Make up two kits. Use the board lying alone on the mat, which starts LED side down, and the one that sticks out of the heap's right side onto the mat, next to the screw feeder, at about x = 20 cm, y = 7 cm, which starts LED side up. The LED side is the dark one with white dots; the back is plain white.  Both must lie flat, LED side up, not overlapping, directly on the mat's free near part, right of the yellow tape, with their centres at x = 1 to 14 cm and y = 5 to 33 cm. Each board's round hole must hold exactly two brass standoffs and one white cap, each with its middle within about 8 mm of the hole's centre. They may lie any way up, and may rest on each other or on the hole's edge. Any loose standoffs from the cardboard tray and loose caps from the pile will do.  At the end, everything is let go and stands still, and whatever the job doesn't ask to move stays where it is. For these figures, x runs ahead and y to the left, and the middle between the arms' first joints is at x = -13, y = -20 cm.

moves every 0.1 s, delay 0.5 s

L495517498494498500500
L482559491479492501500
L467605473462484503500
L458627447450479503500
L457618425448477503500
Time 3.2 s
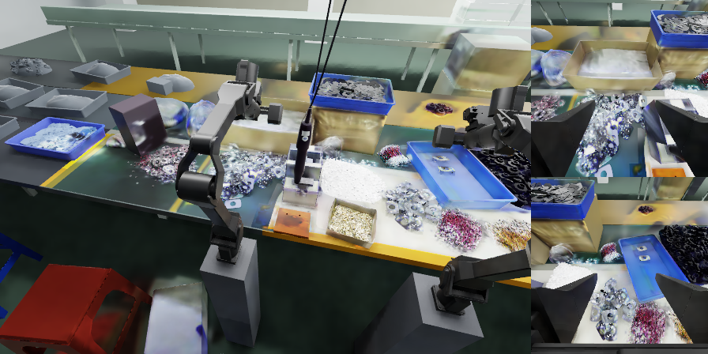C544 R640613404518565574598498478086 L491610439521563575597498475087

L466588421455479503500
L480551441470486502500
L492519474487494501500
L498503495497498500500
hold
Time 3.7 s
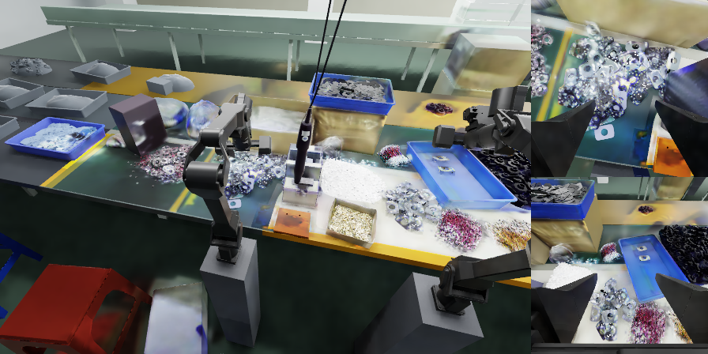C544 R640613404518565574598498478086 L476656420504597526600495504086

hold
hold
R500500500500500500477 L500505499500501500460
R500500500500500500477 L501509499501502500460
R500500500500500500489 L501511498500502500460
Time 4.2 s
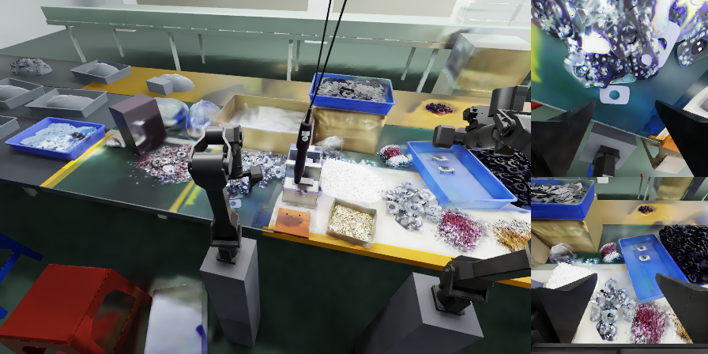C544 R640613404518565574598498478086 L471668405501600500598499518086

R500500500500500500509 L500510497500502500479
L500509497
L501509498
L501508498500501500500
L500507498
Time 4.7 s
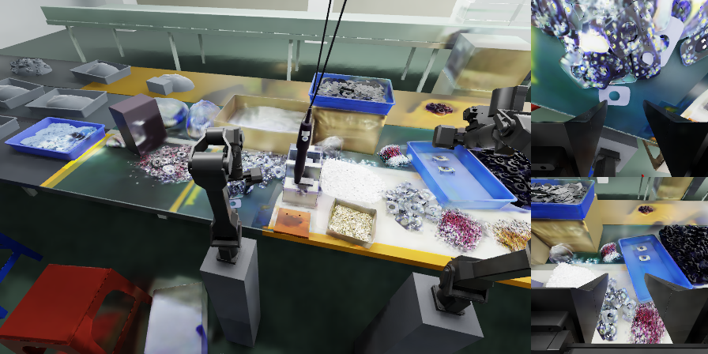C544 R640613404518565574598498478065 L472671405501600500599499516029

L500505499500502500500
L500505499
L500505498
L501505499
L501505499500501500500
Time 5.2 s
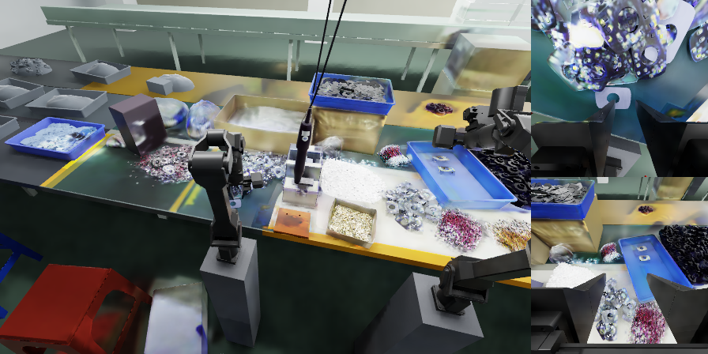C544 R640613404518565574598498478060 L472675404501600500599499514029

L500505499
L500503499
L500503499
L500504500
L500505499
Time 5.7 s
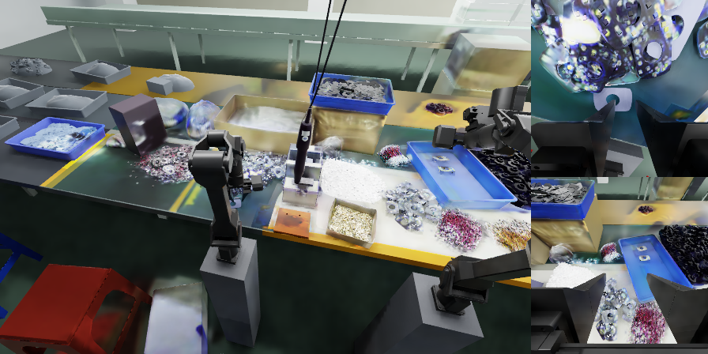C544 R640613404518565574598498478060 L472677403501600500599499512029

L500505499
L500505500
L500504500
L500502499
L500502499
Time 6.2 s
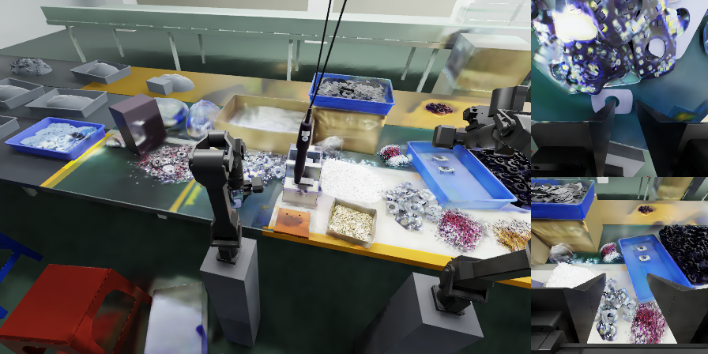C544 R640613404518565574598498478060 L472679403501600500599499512029

L500502499
L500502499
L500502499
hold
L500502499
L500502499
L500502499
L500502499
L500502499
L500502499
L500502499
L500501499499500500495
L500501499499500500495
L500501500500500500490
L500501499500500500490
L502495499500500500495
L504487500500501501491
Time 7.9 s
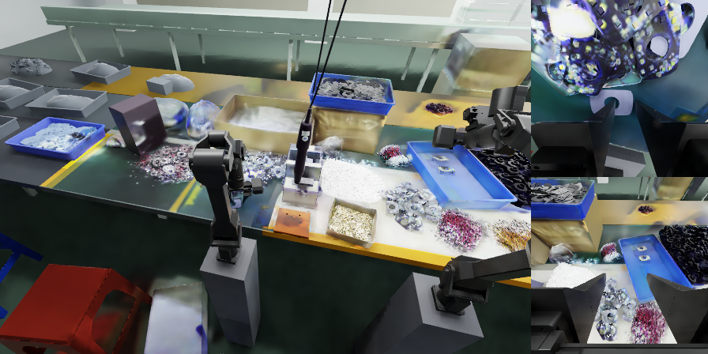C544 R640613404518565574598498478060 L472680403501600500599499512028

L504483501500501501495
L503485500500500500495
L502492500500500500495
L501497501501500500505
hold
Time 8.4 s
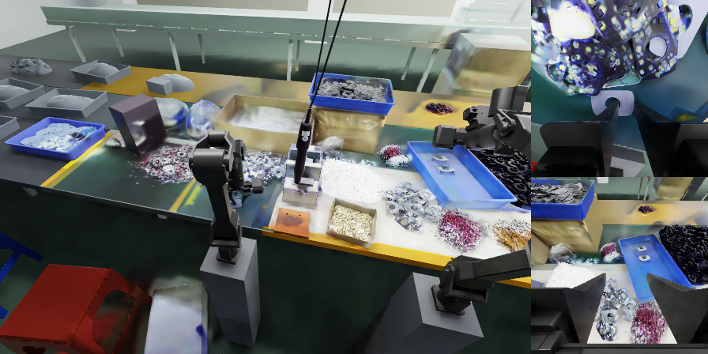C544 R640613404518565574598498478060 L473678403502600500599498511019

hold
hold
L502498501501501500500
L510494503505505499500
L520488508512511497500
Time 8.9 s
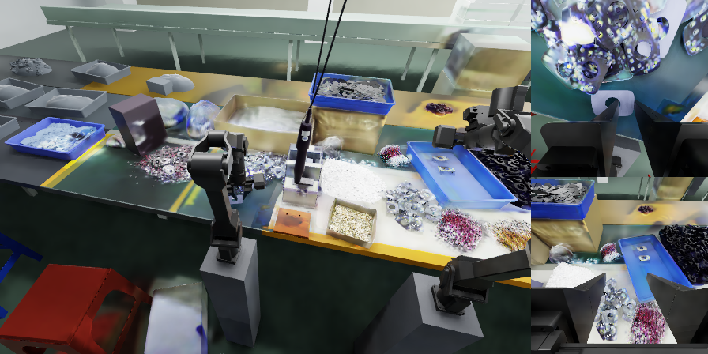C544 R640613404518565574598498478060 L474674403501600500599499511019

L531481509517516495500
L542474508522521493500
L550467503526525491500
L557461496528529488500
L560454486529531485500
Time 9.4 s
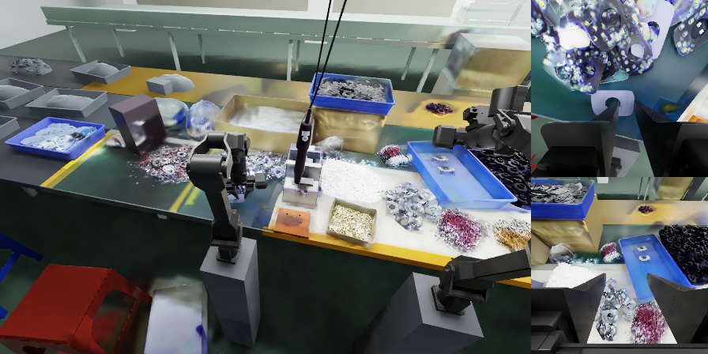C544 R640613404518565574598498478060 L477672404502600507600497505019

L560449475529532481500
L555446464528533479500
L548445455527533478500
L538445448525531476500
L527446445522529475500
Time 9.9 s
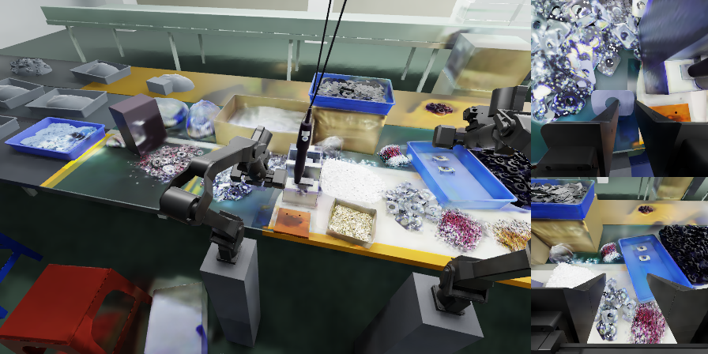C544 R640613404518565574598498478060 L502655404531585542590489457019

L515452445518527477500
L506459450515523479500
L500467459511519482500
L497476470508514486500
L496486482505508491500
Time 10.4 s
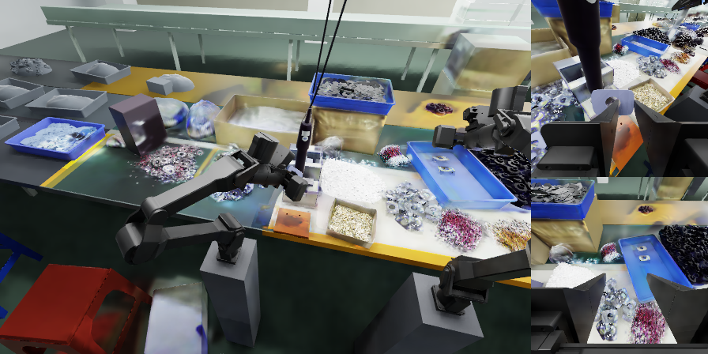C544 R640613404518565574598498478060 L524628383582541541548491413019

L498495492502504496500
hold
hold
hold
hold
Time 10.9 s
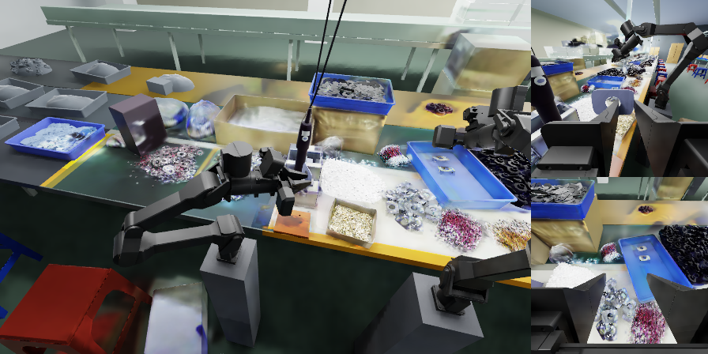C544 R640613404518565574598498478060 L525612364598508517517500402019

hold
R498500501
R492500505502499502500
R483501510505498505500
R474501513507498508500
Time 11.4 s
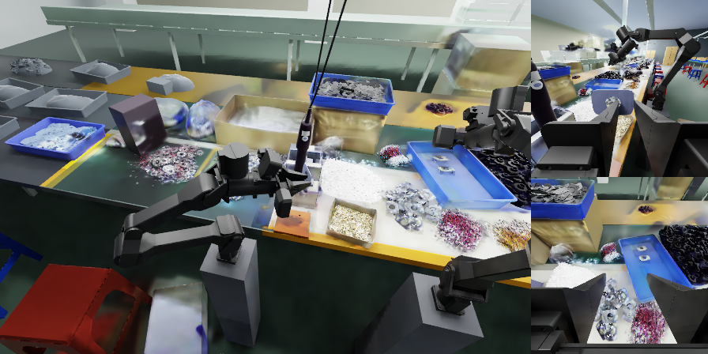C544 R640613404518565574598498478060 L524612364598507517517500401019

R465501516508497511500
R456501517509496515500
R448501516510495517500
R440501513510493520500
R433501508509492522500
R428500502508490525500
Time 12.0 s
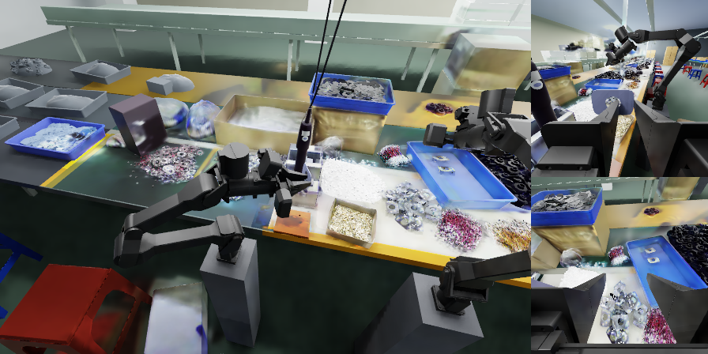C544 R631614408510561579598509481060 L524612364598507517517500401019

R425499495507489527500
R424499487504488529500
R422498479502487530500
R424498470499485530500
R428498462497484529500
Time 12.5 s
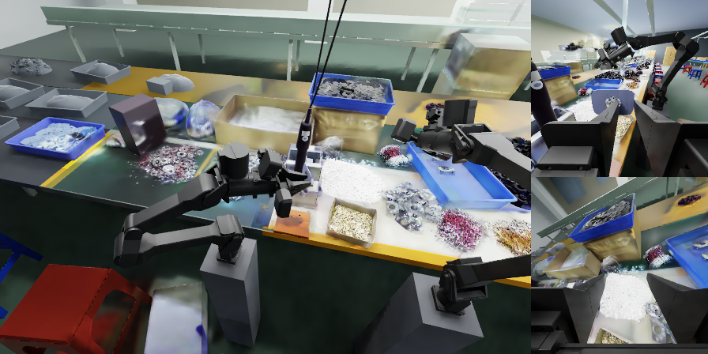C544 R600615414482546587590544496060 L524612364598507517517500401019

R435497457495483529500
R442497453493483528500
R449497450491483525500
R456497448490483523500
R465497450490483520500
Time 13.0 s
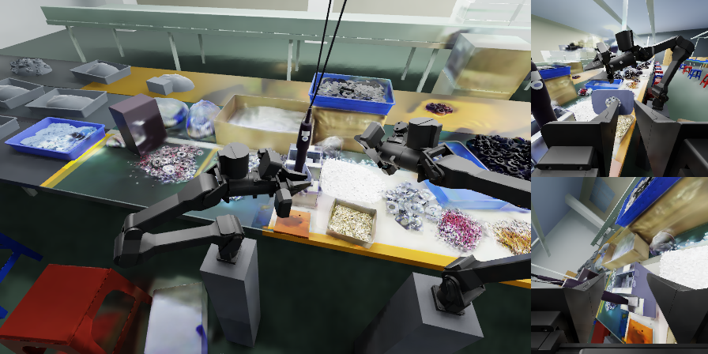C544 R563614402445525580556582513060 L524612364598507517517500401019

R473497454490485518500
R479497459491487515500
R484498467492489511500
R490498476494492508500
R495498486497495505500
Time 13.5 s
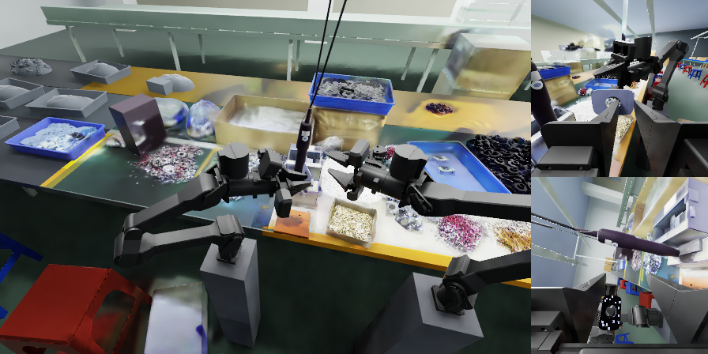C544 R539613378419506558513599508060 L524612364598507517517500401019

R498499494499498502500
hold
hold
hold
hold
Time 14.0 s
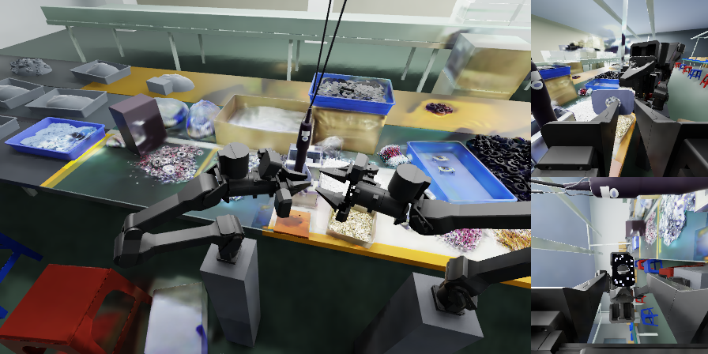C544 R532612364411496544494600497060 L524612364598507517517500401019

R494497502
R482495506502502501500
R478496507502503501500
R487497504
R497500502
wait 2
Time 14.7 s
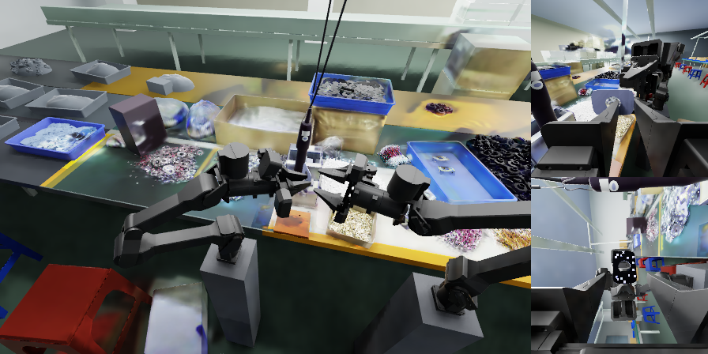C544 R529611364411495545494600498060 L524612364598507517517500401019

hold
hold
R500501500500500500495
R500500500500500500495
R500501500500500500490
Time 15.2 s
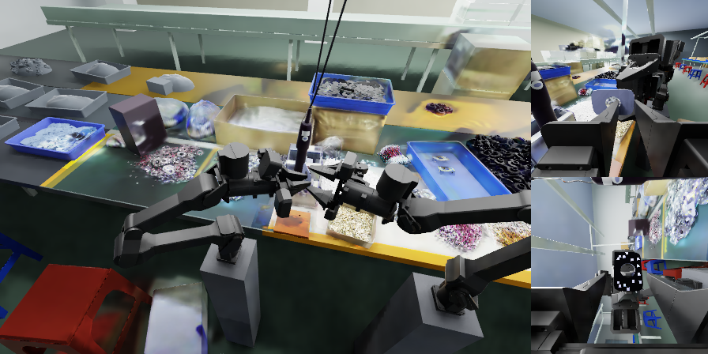C544 R526611366412494547493600499060 L524612364598507517517500401019

R500500500500500500490
R500500500500500500490
R500500500500500500490
R500499500500500500490
R500499500500500500490
R500500500500500500490
R500500500500500500495
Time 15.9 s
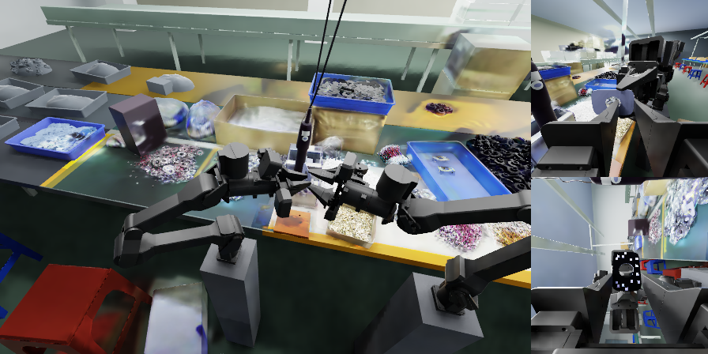C544 R526611366412494546493600499041 L524612364598506517517500401019

R500500500500500500495
R500500500500500500495
R500500500500500500505
hold
hold
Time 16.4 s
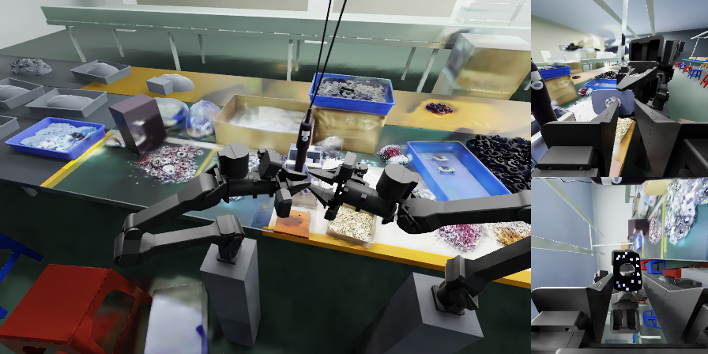C544 R526611366412494546493600499037 L524612364598507517517500401019

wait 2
L500500500500499500514
L501500500500500500512
L497499499500500500508
L493499499
L492499498500500500505
L492499499
L493499498
L494498498
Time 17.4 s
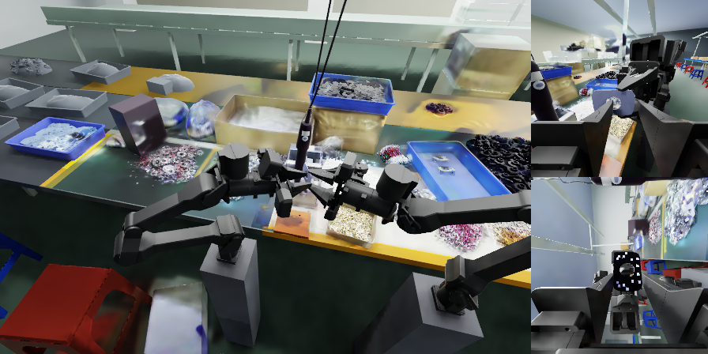C544 R526611366412494547493600499037 L524612364598506517517500401025

L495499498
L495499499
L495499500
L495499498
L495499499
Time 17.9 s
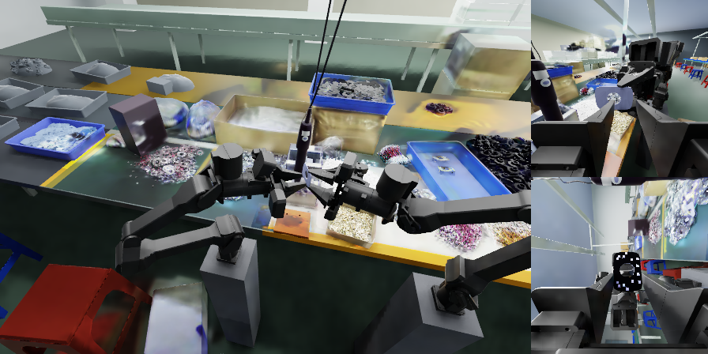C544 R526611366412494547493600499037 L520612363598507517517500402031

L495499500
L496499499
L496499498
L497499500
hold
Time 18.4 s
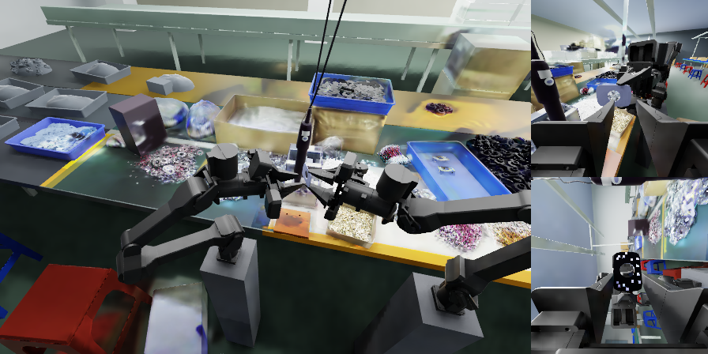C544 R526611366412494547493600499037 L518611363598507518518500402031

hold
hold
hold
hold
hold
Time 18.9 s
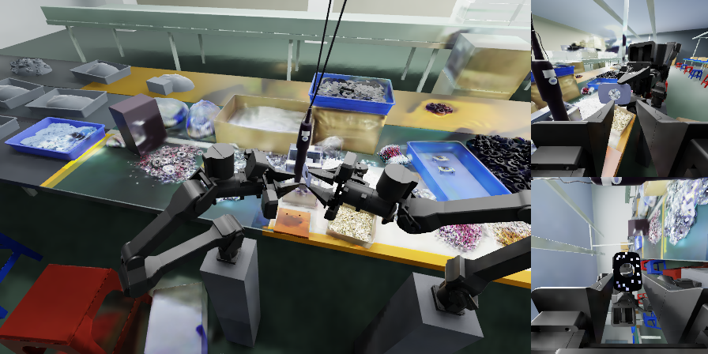C544 R526611366412494547493600499037 L517611362598506517517500402031

hold
hold
L500502503498499501500
L501506511495495504500
L500510522490489507500
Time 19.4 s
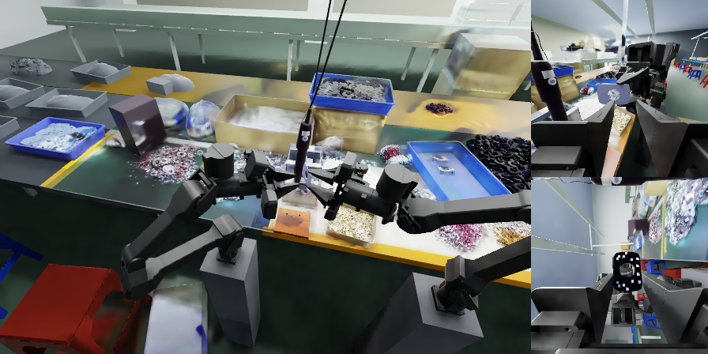C544 R526611366412494547493600499037 L516611362598506517518500402031

L498515534485482510500
L494521544480476512500
L487526550475472512500
L478530554472467512500
L469533553469464511500
L459535550467462510500
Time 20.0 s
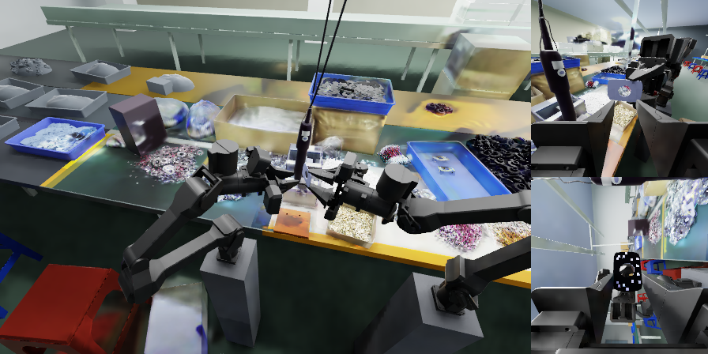C544 R526611366412494547493600499037 L516614370594518530532490406031

L449537545466460509500
L444538536465459507500
L441536526466459505500
L440533516468460503500
L443528507471463501500
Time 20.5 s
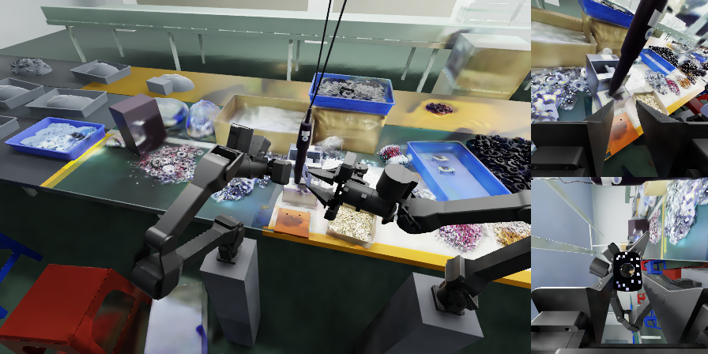C544 R526611366412494547493600499037 L504629396559557556580464452031

L448526500474466500500
L455521495477471499500
L464517492481477499500
L475512493486482499500
L486508495492489499500
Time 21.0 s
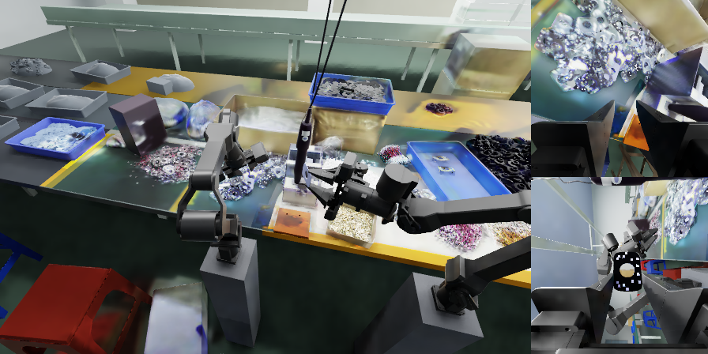C544 R526611366412494547493600499037 L476647407519591538588467535031

L494503498497496499500
hold
hold
hold
hold
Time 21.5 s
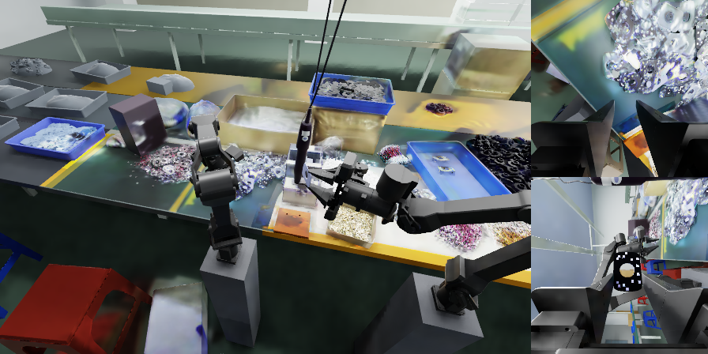C544 R526611366412494547493600499037 L460655405510598515566482573031

R499500501501500499500
R496501502502500497500
R491503504504500495500
R487506507506500491500
R483506509508499489500
R480507510510499486500
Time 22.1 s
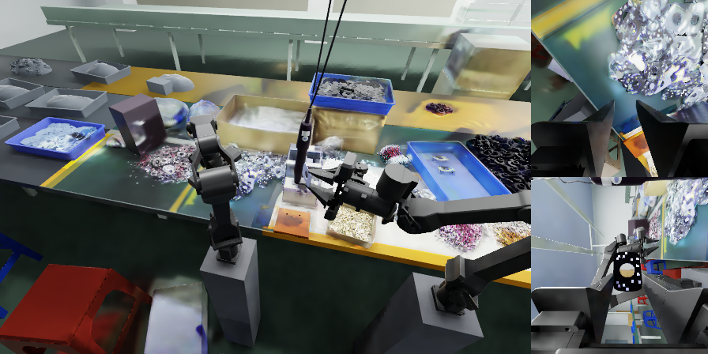C544 R526611366412494547493600499037 L460655404511598514566482573031

R477510511511498484500
R475513513512497482500
R474515515513496481500
R472519515515495479500
R472520515515494479500
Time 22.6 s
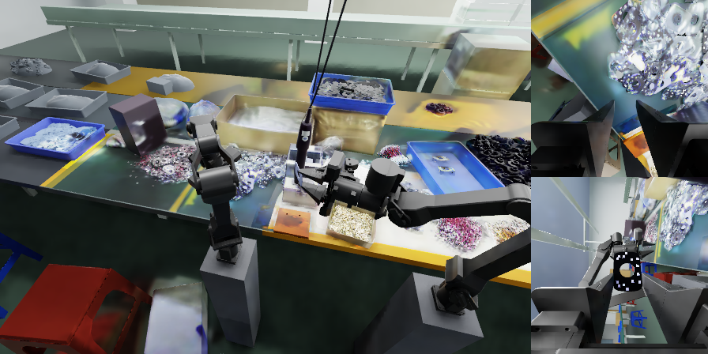C544 R519613369411503545509599510037 L460655404511598514566482573031

R472524515516492477500
R474525515516490477500
R475527515516489477500
R476530514515488477500
R478530513515486478500
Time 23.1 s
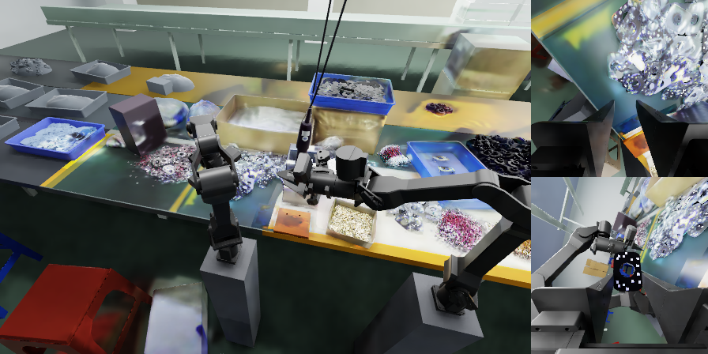C544 R506622376412524541539586534037 L460655404511598514566482573031

R481531512514485479500
R484535511513484479500
R486534508512483480500
R488532507511483482500
R490531507510482484500
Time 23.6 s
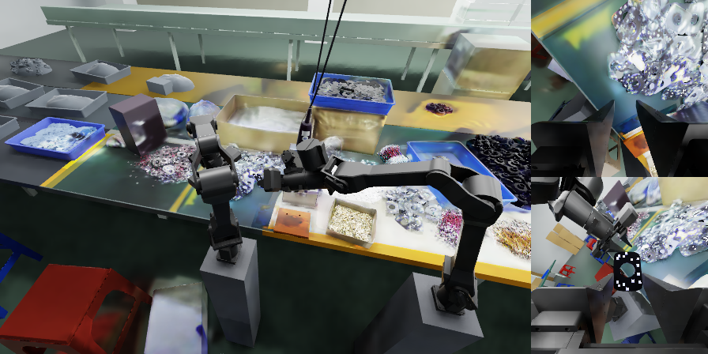C544 R494636383419548532556554563037 L460655404511598514566482573031

R493532506509483484500
R495529504508483486500
R497527502507484488500
R498525501506485490500
R499520501505487491500
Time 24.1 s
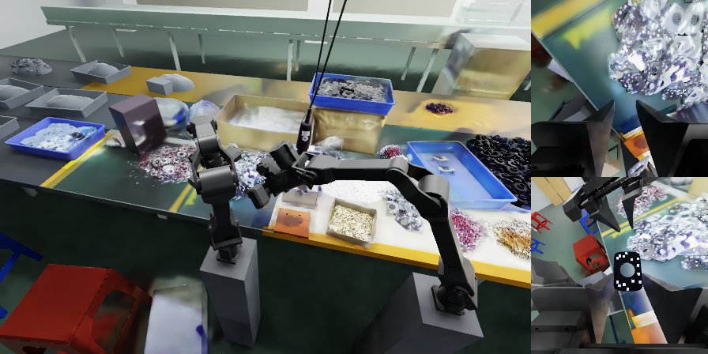C544 R487653387430568520546522586037 L460655404511598514566482573031

R500517501503489493500
R500514500502491495500
R500511499502493496500
R501506500501496497500
R500502500
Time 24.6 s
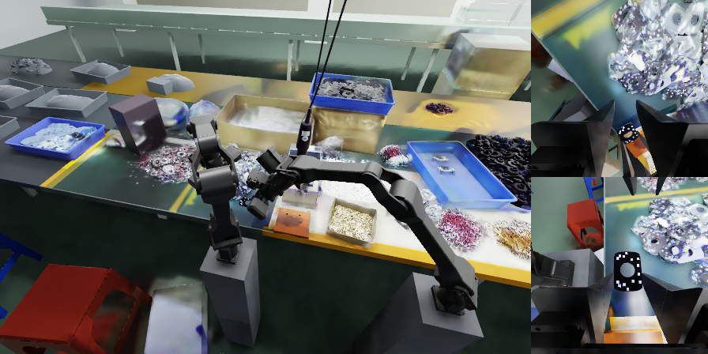C544 R486666388440580510523505597037 L460655404511598514566482573031

hold
hold
hold
hold
hold
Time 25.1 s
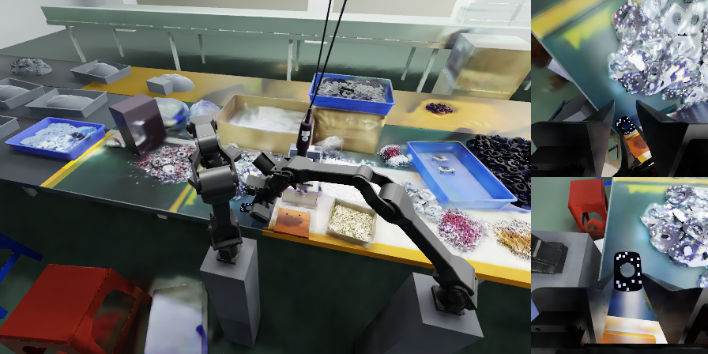C544 R487671388445583506514502599037 L460655404511598514566482573031

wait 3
R499509499
R495526496
R494532496
R496520497
R500505500
hold
R501502500
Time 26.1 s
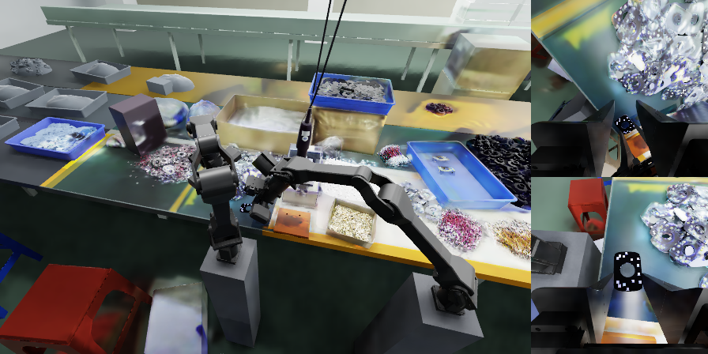C544 R486674388444583506514502599037 L460655404511598514566482573031

hold
hold
hold
hold
hold
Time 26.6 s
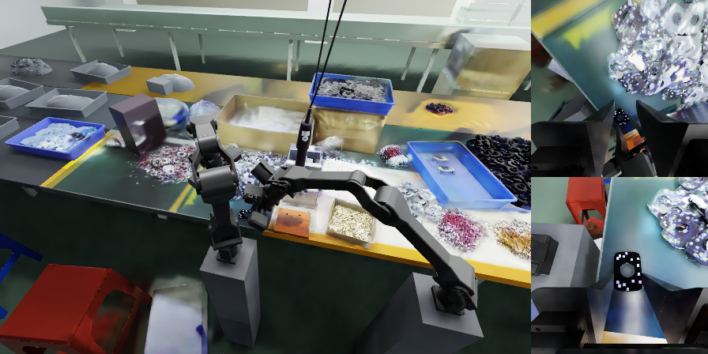C544 R485679387444583506514502599037 L460655404511598514566482573031

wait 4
R500501500500500500516
R499500499500500500516
R502494500500500500511
R504489501
R505486501
R502487500
R500491500
R499496501
R499497501
R499497501
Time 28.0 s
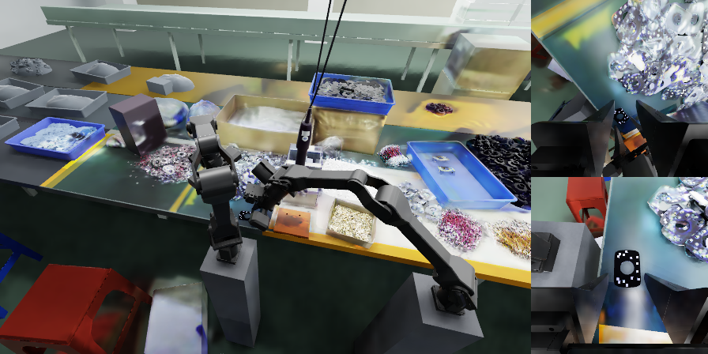C544 R487677387445584506514503599052 L460655405511598514566482573031

R499497501
R499496501
R499498501
hold
hold
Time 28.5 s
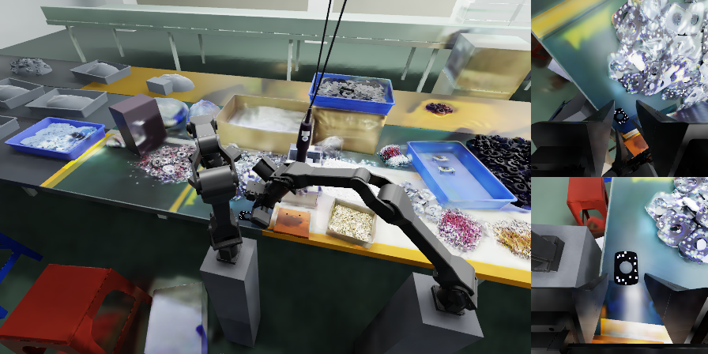C544 R487676387445584506514503599052 L460655404511598514566482573031

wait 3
R501497499
R504490494
R507479487498501499500
R512469480497503498500
R517460473496504498500
R523456467496504498500
R530452463496504498500
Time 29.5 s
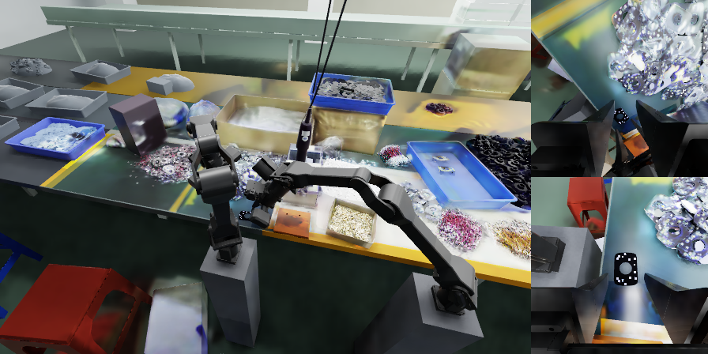C544 R487674386445583506514502599052 L460655405511598514566482573031

R537450459495505497500
R544449455495505497500
R551452453495506497500
R557457453495506496500
R562463454495506496500
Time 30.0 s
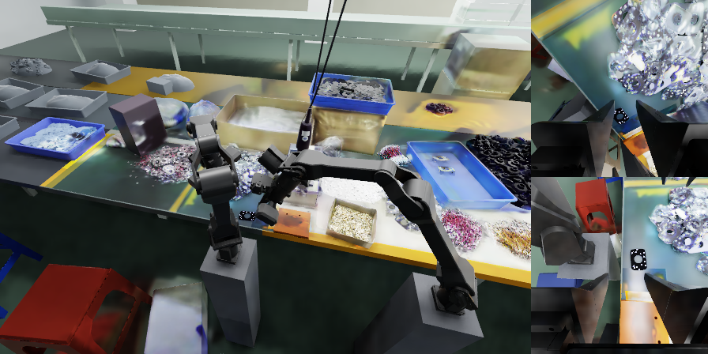C544 R496654373448585504520507598052 L460655405511598514566482573031

R566469456495506496500
R567476458496506496500
R566482462496506496500
R565488465497505497500
R560494471497505497500
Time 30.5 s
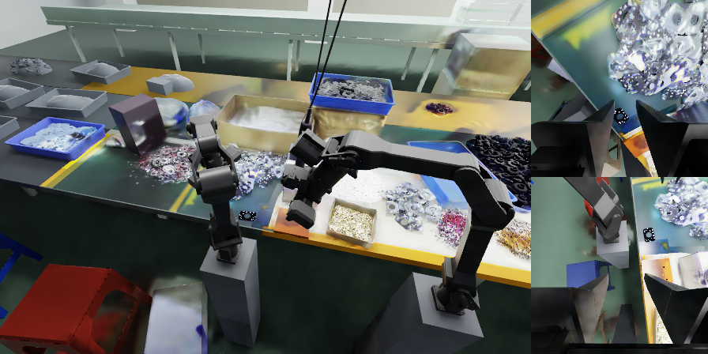C544 R521629350454589502530514595052 L460655405511598514566482573031

R554498476497505497500
R547500481498504498500
R538502485499503498500
R528503489499502498500
R517502494
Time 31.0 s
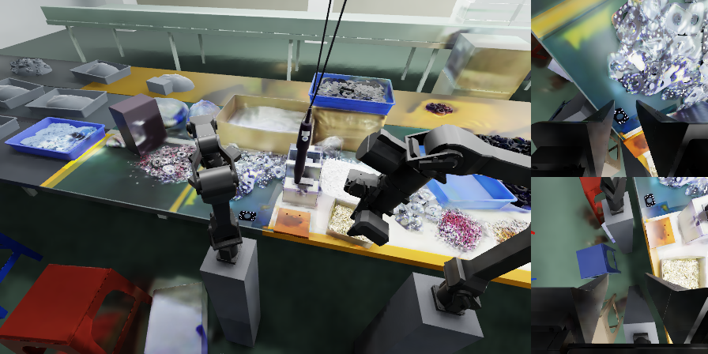C544 R553620331459591501539517590052 L460655405511598514566482573031

R507501498
hold
hold
hold
hold
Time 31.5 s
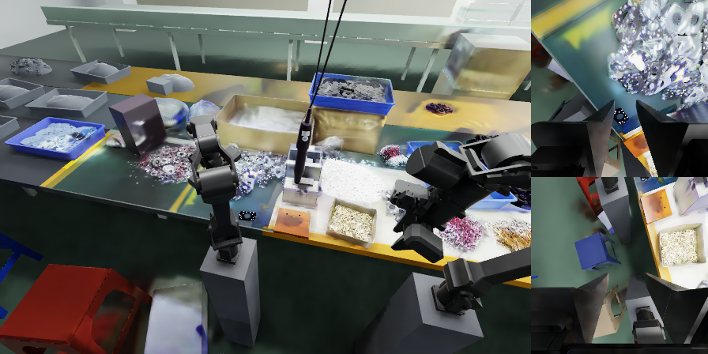C544 R570620325462593501545518588052 L460655405511598514566482573031

L503501505499500501500
L511506515498501501500
L521512527496502501500
L533518536495502502500
L545524538495503503500
L554529535496503504500
L556530527497503504500
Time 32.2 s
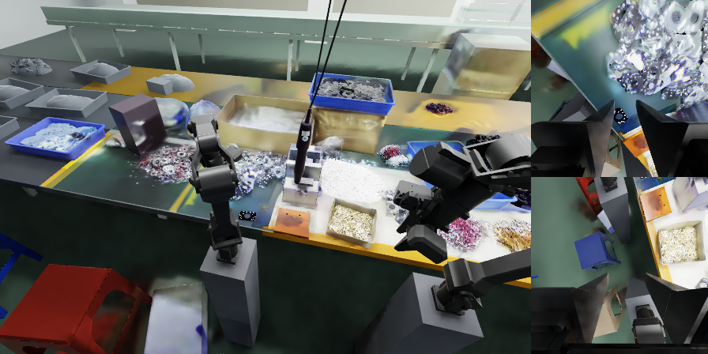C544 R571620325462593501545518588052 L462656407511599513567483572031

L548526518498502504500
L531517510
L513508504
L502502501
hold
